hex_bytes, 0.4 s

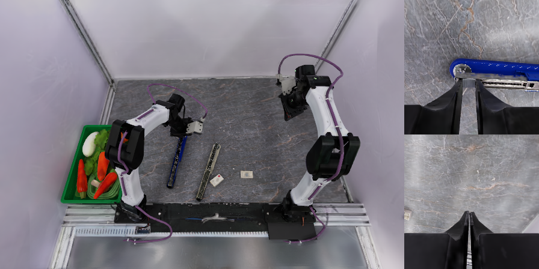R 329 784 523, -12 94 31, 94 0 35, 0. L -121 917 517, 38 92 3, -15 10 -98, 14. Camera 963, -3 87 49, 100 3 0

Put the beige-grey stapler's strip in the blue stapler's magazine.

800800800800800800FFF80080D8077FF7F97F8A40
